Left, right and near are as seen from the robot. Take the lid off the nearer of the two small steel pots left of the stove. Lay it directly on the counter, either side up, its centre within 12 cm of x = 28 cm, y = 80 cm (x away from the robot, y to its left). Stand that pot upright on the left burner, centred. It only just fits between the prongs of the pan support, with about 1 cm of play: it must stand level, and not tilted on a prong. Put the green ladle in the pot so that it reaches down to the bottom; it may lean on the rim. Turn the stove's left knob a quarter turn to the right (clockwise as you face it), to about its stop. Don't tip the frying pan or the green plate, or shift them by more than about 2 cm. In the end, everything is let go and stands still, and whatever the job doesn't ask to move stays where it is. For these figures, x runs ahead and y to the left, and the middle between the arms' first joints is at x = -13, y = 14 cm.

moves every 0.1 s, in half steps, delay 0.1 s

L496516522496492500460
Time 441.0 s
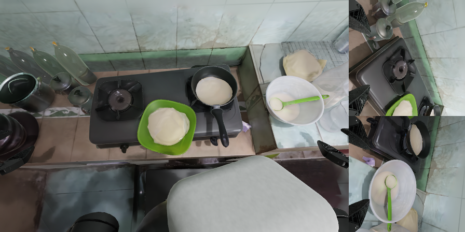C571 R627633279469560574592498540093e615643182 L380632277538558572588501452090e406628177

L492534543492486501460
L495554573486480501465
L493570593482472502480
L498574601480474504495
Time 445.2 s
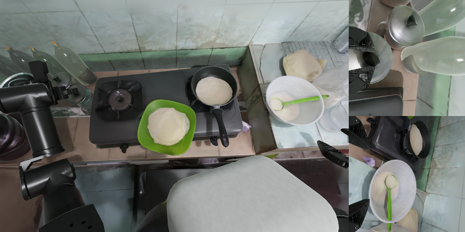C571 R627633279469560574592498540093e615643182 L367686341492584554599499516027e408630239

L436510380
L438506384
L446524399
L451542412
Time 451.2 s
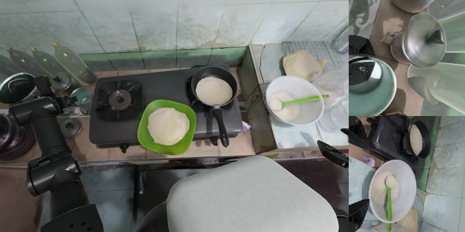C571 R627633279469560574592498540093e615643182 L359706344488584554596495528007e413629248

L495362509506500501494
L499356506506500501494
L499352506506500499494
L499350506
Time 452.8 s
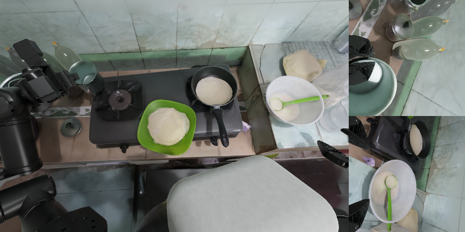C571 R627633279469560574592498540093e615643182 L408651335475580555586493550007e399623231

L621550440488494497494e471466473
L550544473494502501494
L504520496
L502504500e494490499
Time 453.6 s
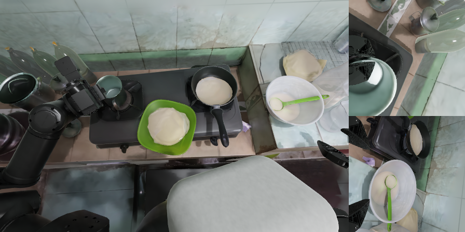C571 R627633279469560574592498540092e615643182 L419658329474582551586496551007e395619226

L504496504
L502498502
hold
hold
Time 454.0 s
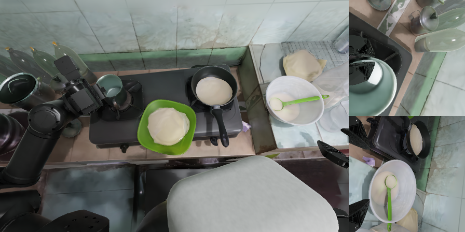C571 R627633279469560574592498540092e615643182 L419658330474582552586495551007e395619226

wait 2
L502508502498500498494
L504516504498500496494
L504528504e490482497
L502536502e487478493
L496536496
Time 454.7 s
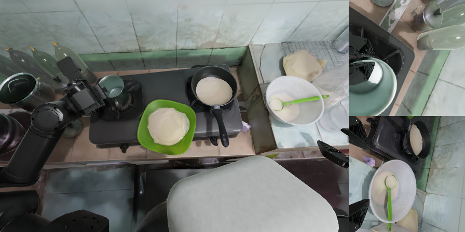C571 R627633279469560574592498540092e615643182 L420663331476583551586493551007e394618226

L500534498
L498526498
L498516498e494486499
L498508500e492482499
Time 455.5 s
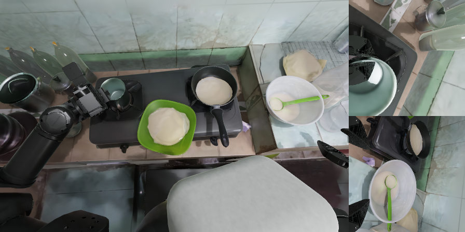C571 R627633279469560574592498540092e615643182 L420667331476582551586493551007e393615225

L500504498
L500504498
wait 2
L500502498500500498528
L500502498500500498528
L498500500500500500524
L498496502500500500510
hold
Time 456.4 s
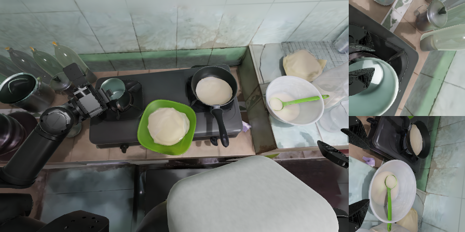C571 R627633279469560574592498540092e615643182 L420667330476583551586494551034e393615225

hold
hold
hold
R507500511497490494460 L505484491
R513502525493482491460 L508468481
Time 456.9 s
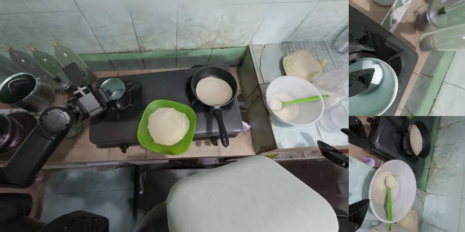C571 R628633281468562572590496544078e620639184 L421665329477583550586493551034e392613224

R520506540486470485460 L513450467
R527506552484462479468e593418523 L516440456504502502500
R532508555484460479483e595404527 L513462428517512506509e455254448
R533510551482460480491 L508490401527520513509e483164453
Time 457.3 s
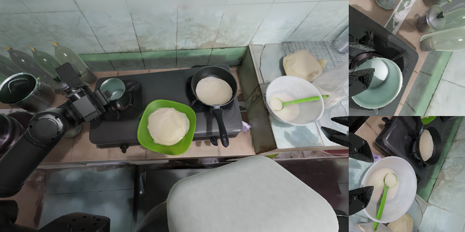C571 R633633292460573555573489567039e634626191 L424655322479578559587487548038e389593219

R533510553482460480500 L502522357533528525506e517202466
R532508555482460478500 L502544321537534526500e530318479
R534508555482462478500e555390565 L504554301536534521500e513442485
R534506555484462479500e545382568 L510554296540534516500e490534479
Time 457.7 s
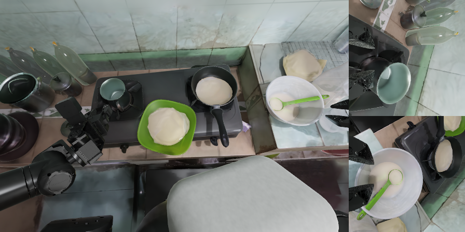C571 R639633303460585534548487587038e645607203 L422659303479557579595493530042e387569214

R537512553482462478500 L516554299542534514500
R523510530487478487500 L525546329533530509500e481592472
R523508530487478487500 L536558314535532509500e484622461
R528508543486466481500 L539578323535530509500e491658455
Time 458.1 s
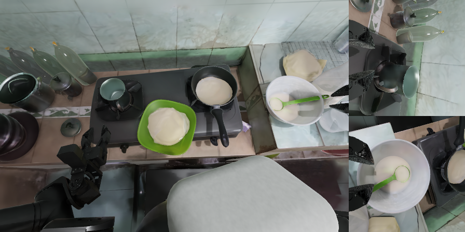C571 R643635310463591520529491595038e649590216 L423662286485539591598496518042e386580211

R538508555483462476500 L538598337537528510500e505682453
R534522543484470479500 L544622375535520509500e527698453
R532530537484474481500 L544636417531512507500e551698451
R516550521489484489500 L539636464524500504500
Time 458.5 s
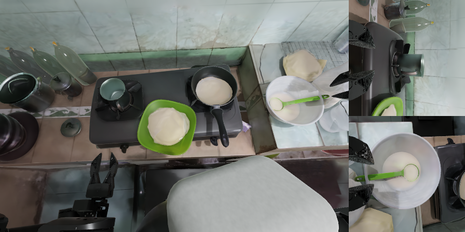C571 R648637321474597503502497600038e645574234 L432685263496513599600500504042e393615202

R501564510493494493500 L535628490522494502500
R496562496496498496500 L534606497518496500500
R490548497 L524582500514496503500e600598450
R494528497 L508542501508498503500e560550458
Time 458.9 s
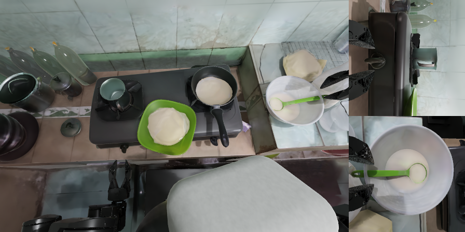C571 R648647322477597501500499600038e643573240 L439704262495500600600499505042e407638196

R500512496 L491516493500494502500
L494500501
hold
hold
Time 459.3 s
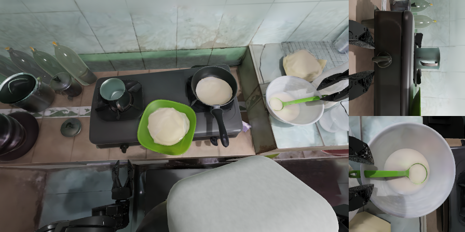C571 R648648322477597500500500600038e643574240 L438705262493500600600500507042e411641192

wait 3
R496520498498498500495
R492538499498496500495
R489554495
R487562495
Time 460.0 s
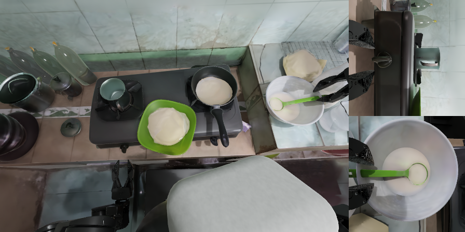C571 R646654322477597500498500600034e642575241 L438705262493500600600500507042e411641192

R487552495
R489540495
R494520499500500500466
R498508496500500500466
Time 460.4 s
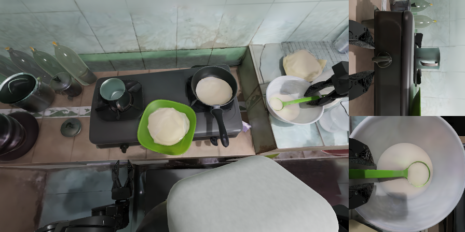C571 R644662322477597500498500600024e642576242 L438705262493501600600500507042e411641192

R502502498500500500476
R502500498500500500485
R502500498498500500485
R502500498498500500485
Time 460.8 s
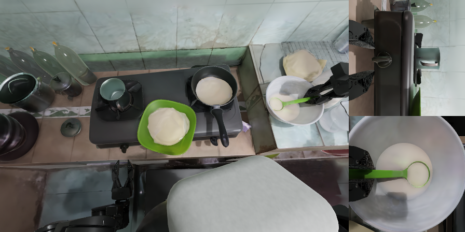C571 R644662322477597499498500600015e642577242 L438705262493501600600500507042e411641192

hold
hold
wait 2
R500488500
R498476500
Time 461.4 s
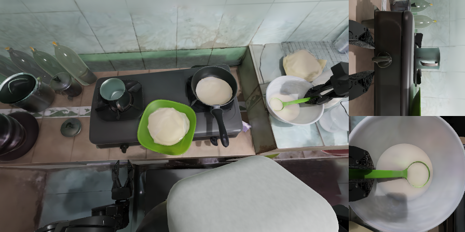C571 R645662321477597498498502600015e643576241 L438705262493501600600500507042e411641192

R490432503
R482394506
R475368515506498501490
R473364513506498499490
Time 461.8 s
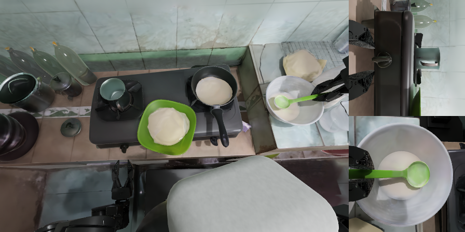C571 R642642320477597497498503600015e643572238 L438705262493501600600500507042e411641192

R461376510510494501490
R445388512514490503490
R422412508520482504490
R402426510527476505490
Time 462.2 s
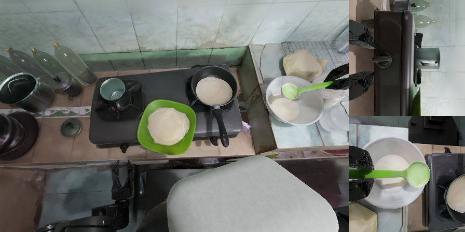C571 R632624321475597503491494599015e644569234 L438705262493501600600500507042e411641192

R382448508533468507490
R366460509537464508490
R360468504537462508490
R360468504537462508490
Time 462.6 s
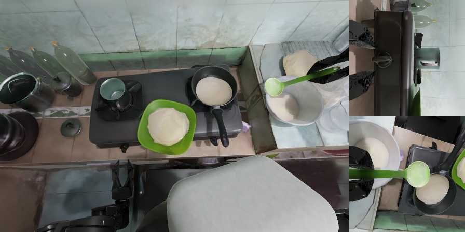C571 R606616323467592520470470590015e646571229 L438705262493501600600500507042e411641192

R360468504539462508490
R360470504539462506490
R361474502537462504490
R361480500536460502490
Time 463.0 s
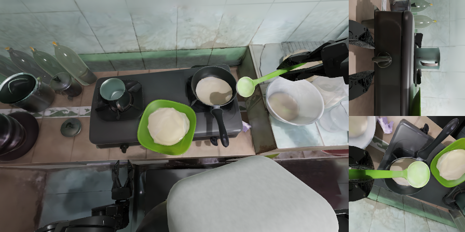C571 R574610325454581535448443564015e646570230 L438705262493501600600500507042e411641192

R361484500538460500490
R359486500540462500490
R359490498540462498490
R359492496540462496490
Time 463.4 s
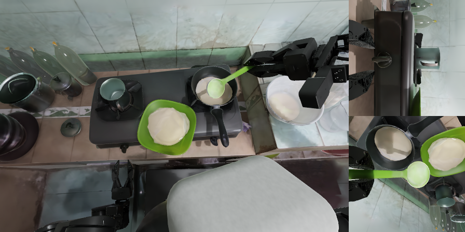C571 R549607326444571543437430533015e642565236 L438705262493501600600500507042e411641192

R359496494542462494490
R361498496543462492490
R359502494545464489490
R359502496547464489490
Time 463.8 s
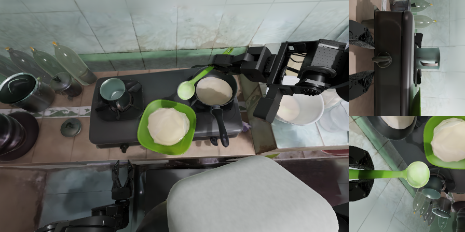C571 R520605328436558549430429492016e633557248 L438705262493501600600500507042e411641192

R356506490547462489490
R357508492547464487490
R356512490549466487490
R357510494551466487490
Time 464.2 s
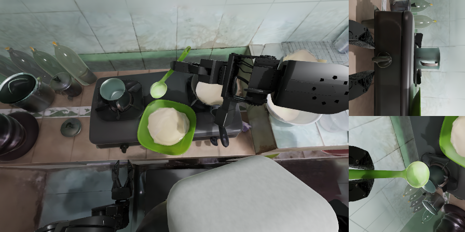C571 R491606327427546551431447451016e615550262 L438705262493501600600500507042e411641192

R357514494551466485490
R359514496551466485490
R361516498551466487490
R363514502551468487490
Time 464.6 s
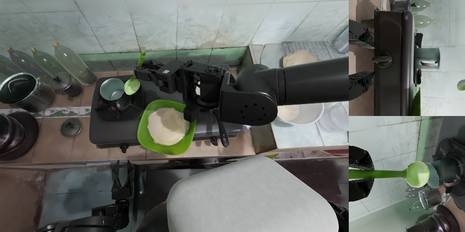C571 R462607326419534548444479420016e591549273 L438705262493501600600500507042e411641192

R386526505539476488490
R404532510527484491490e418546528
R441536514514492497490e456556526
R465530512
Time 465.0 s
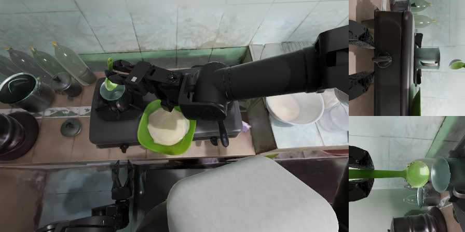C571 R442614328415530543455500411016e574555279 L438705262493501600600500507042e411641192

R486516505
R494504501
hold
hold
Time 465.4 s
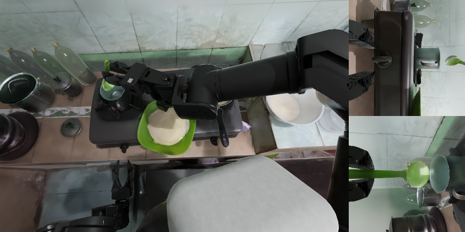C571 R441616329415529543454500411016e571559281 L438705262493501600600500507042e411641192

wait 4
R500518500
R500536500
R504568500
R504584502e506578521
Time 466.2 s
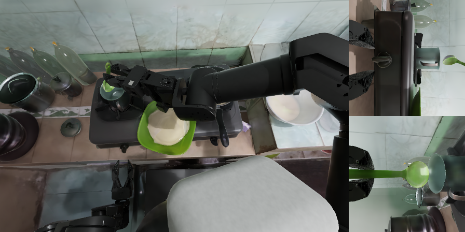C571 R441624329414528543455501411016e571565282 L438705262493501600600500507042e411641192

R506596499e510590521
R506592499
R504580498
R508578497
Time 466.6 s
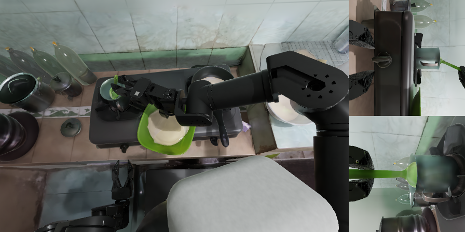C571 R442639329414529543455500411016e571578285 L438705262493500600600500507042e411641192

R506558497e512564503
R506546497e518560502
R502524502
R502516502
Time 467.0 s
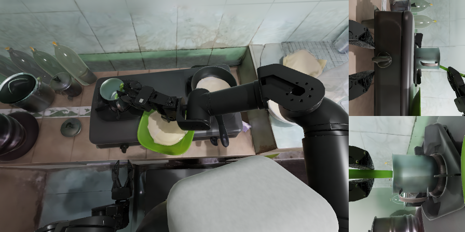C571 R443649328415529543455500411016e572587285 L438705262493500600600500507042e411641192

R500506502500502500535
R500502500500500500535e508514499
R500500498500500500529e510514499
R502498502498502500512
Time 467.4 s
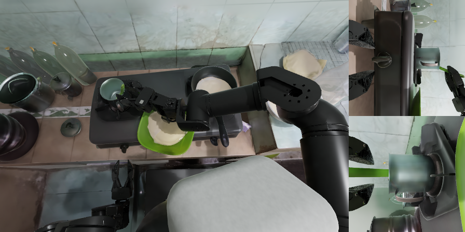C571 R443650328415529543455500411047e573589285 L438705262493500600600500507042e411641192

hold
hold
hold
hold
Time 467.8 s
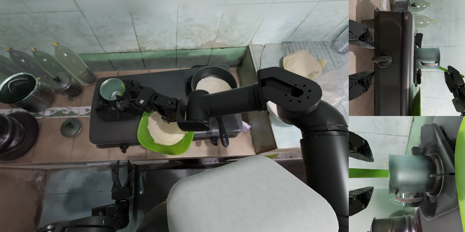C571 R443650328415530543454500411049e574589285 L438705262493500600600500507042e411641192

hold
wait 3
R523484490 L499500508
R546470477 L498500518
R577448462 L499498530
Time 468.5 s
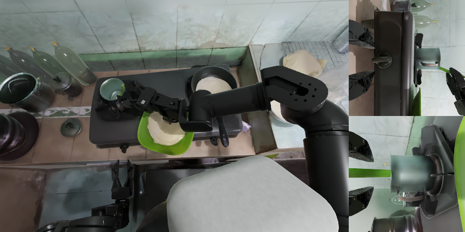C571 R447646326415530544454500411049e580586285 L437705263493501600600500507042e411641192

R597436448e611452483 L500498538e505502491
R607428445e622446472 L502498538e507502487
R605424445 L493498529
R584438453 L496498524
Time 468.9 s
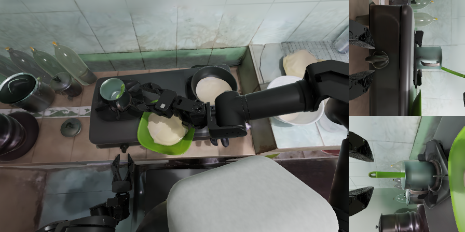C571 R470631315415529544454500411049e601576280 L437705271493501600600500507042e411641193

R565456465 L500498520
R534478481 L501500510502502500460
R510494495 L502500504502502500460
R500504498 L502500502500500500468
